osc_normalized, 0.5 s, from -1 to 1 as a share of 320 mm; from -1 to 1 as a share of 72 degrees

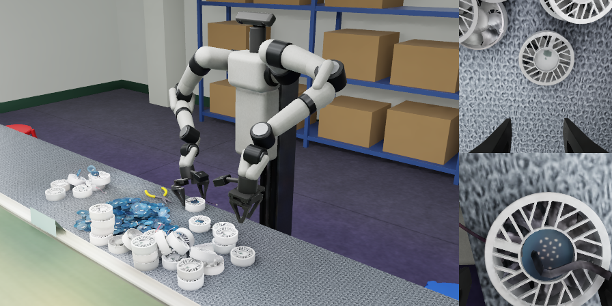R 304 -48 22, 2 34 -94, 100 -3 1, 89. L 424 373 158, 3 -8 -100, -97 -26 -1, 36. Base. Camera 1280 1316 824, -61 -72 -34, -76 65 0

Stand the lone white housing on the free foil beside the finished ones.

[0.012, 0.029, 0.005, 0.006, 0.003, -0.005, -0.98, 0.000, 0.000, 0.000, 0.000, 0.000, 0.000, 0.21, 0.000, 0.000, 0.000]
